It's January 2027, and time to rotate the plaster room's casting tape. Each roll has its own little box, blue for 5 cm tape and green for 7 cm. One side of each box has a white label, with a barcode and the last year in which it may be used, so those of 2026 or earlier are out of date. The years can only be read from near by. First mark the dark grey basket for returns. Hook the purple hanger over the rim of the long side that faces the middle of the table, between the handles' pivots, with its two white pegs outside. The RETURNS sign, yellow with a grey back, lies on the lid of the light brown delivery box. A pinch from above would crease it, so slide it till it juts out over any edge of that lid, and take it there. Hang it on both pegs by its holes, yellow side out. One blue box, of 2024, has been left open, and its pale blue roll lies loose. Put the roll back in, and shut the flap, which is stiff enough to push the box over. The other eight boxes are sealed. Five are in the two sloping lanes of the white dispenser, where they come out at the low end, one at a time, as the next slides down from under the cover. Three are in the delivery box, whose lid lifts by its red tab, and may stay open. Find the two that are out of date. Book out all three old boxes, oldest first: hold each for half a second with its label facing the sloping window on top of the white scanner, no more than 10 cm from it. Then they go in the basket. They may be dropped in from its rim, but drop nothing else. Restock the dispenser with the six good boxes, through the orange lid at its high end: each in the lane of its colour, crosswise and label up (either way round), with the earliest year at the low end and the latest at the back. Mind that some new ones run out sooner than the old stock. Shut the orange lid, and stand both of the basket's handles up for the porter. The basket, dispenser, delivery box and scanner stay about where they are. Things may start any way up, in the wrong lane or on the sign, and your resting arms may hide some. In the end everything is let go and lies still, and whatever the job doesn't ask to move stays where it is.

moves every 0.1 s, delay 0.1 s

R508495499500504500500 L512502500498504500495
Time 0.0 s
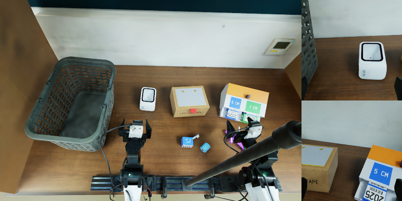C558 R611688341486507599599491514100 L491693341499513599600504500100

R515490498500507500500 L523505500496508500495
R524480497501511500500 L534507499494512499488
R528468496504513500500 L537508499492512499490
R527465496505512499500 L534505499493511499495
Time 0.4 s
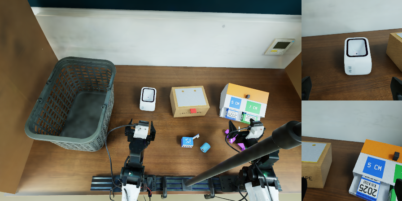C558 R616688341494510599599491507100 L500697341512519598599505487089

R527469496503512500500 L534499501495510498489
R528471495502513500500 L535493502496510497490
R527470495502512500500 L536494502495510497495
R522473496502510499500 L537492502496511497490
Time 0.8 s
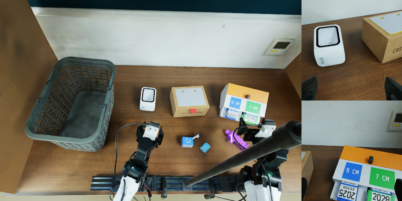C558 R625681339510509599599491491100 L514703339528529592595503470077

R518476497502509499500 L539490503496511497490
R515479497502507499500 L540490503496512497495
R512482497502505500500 L542491504496512496489
R507485497502504500500 L544492504495513496489
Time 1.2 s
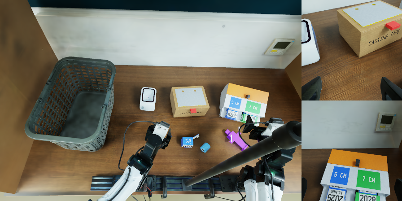C558 R631677339519509598598491482100 L526705338540537584590501456065

R502488498 L545493503495514496495
R501488499 L548492502495515495490
R501488499 L551491501495517494490
R501488499 L551492501494517494495
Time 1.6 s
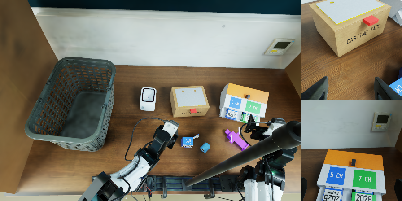C558 R632676338520509598598491480100 L538708338551544574583497445051

R501490499 L552492501494517494489
R501494499 L554493500494518494489
R501498499 L553491500495518494495
L554493499494518494500
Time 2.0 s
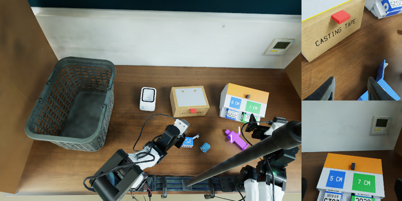C558 R632673338521507598598491480100 L552711338562550561574491433038

L555493498494519494500
L554493498494519494500
L554493498494519494500
L555494497494520494500
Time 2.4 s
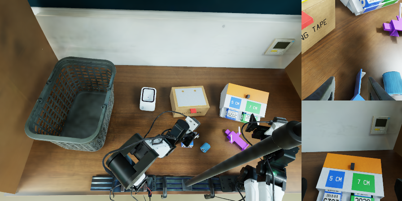C558 R633673338521507597597491480100 L566714337571554545562483423038

L553495496494519495500
L553497494493520495500
L553498494494520495500
L552498494494520496500
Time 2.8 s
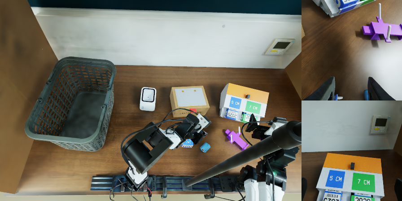C558 R633673338521507597597491480100 L580715337578556528548475416038

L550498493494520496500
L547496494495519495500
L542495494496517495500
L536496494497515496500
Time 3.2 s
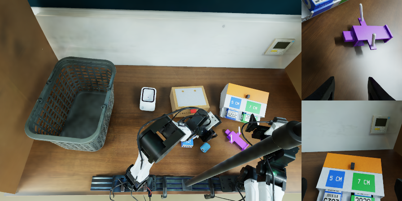C558 R633673338521507597597491480100 L593718336582557511535467412038

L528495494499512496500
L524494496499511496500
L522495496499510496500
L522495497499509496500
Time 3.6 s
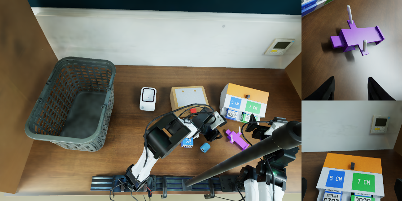C558 R633673338521507597597491480100 L600718335583556501526463411038

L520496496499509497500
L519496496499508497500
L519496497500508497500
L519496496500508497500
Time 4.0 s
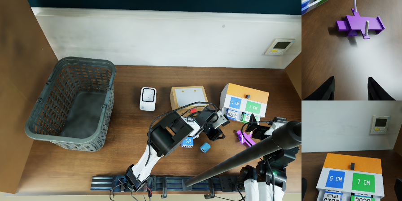C558 R633673338521507597597491480100 L603719335583556496522461411038

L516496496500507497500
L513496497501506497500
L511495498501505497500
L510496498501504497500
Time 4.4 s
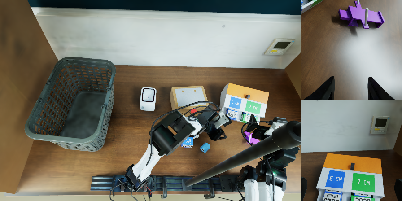C558 R633673338521507597597491480100 L605719335583555493520460410038

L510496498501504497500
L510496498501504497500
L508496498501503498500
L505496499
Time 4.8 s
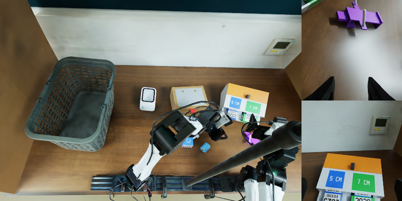C558 R633673338521507597597491480100 L607719334583554492517460410038

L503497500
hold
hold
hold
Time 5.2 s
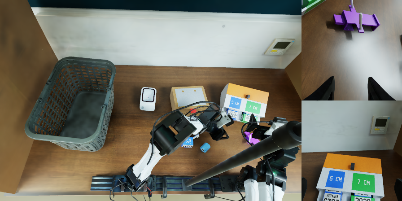C558 R633673338521507597597491480100 L608718334584553491515460410038

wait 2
R500492501 L508500501500502500500
R500484501 L516500501500505500500
R500474501 L528500501500509500500
R500471502 L536500500500512500500
R500478502 L529499500501510499500
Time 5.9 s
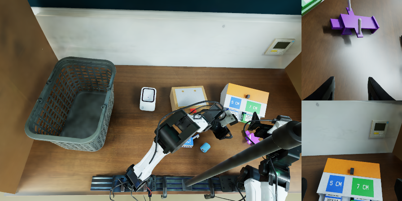C558 R632668338521506598597491479100 L613718335583554487512460409038

R500484502 L526497499501510498500
R500491503 L523498500500509499500
R501492503 L524498500501508498500
R501493503 L520499499501507499500
